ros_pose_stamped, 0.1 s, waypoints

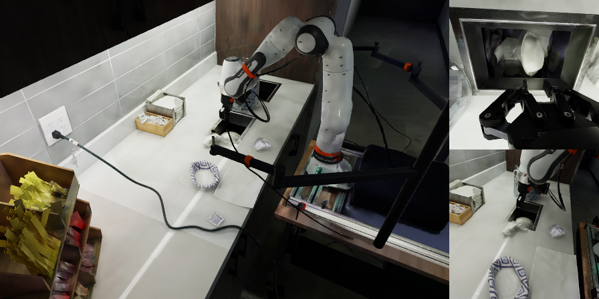R 547 -43 37, 8 0 -100, -8 100 0, 40. Camera -102 1189 928, 37 -70 -62, -88 -48 2
pose: {position: {x: 0.5467, y: -0.0433, z: 0.0370}, orientation: {x: -0.038, y: 0.998, z: 0.000, w: 0.042}}
gripper: {position: 0.0399}

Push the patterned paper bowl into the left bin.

pose: {position: {x: 0.5316, y: -0.0473, z: 0.0762}, orientation: {x: -0.028, y: 1.000, z: 0.002, w: 0.001}}
gripper: {position: 0.0396}
